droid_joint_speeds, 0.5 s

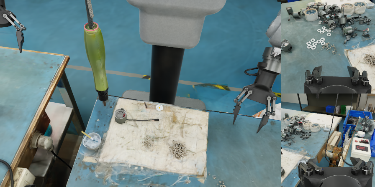R joints 42 -54 -65 124 56 -32 -51, 301 -444 291, 76 33 -57, 40 -92 1, 89. L joints 121 -39 -59 -144 -55 41 -13, 315 269 131, 69 -18 -70, -27 -96 -1, 70. Camera 735 26 782, -59 -11 -80, -18 98 0

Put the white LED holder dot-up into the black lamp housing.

[0.00, 0.00, 0.00, 0.00, 0.00, 0.00, 0.00, 0.00, -1.63, 0.65, 1.57, 0.10, -1.28, 0.03, -1.38, 0.33]
